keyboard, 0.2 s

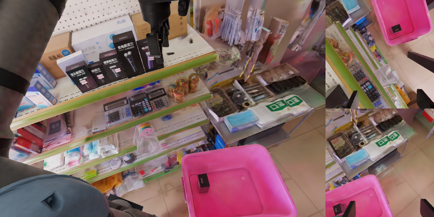R 439 326 177, 16 87 47, 95 -2 -30, 88. L -46 303 450, 0 100 0, -23 0 -97, 81. Camera 468, -12 79 60, 99 16 0

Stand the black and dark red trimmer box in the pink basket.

L> a3 w5 q1
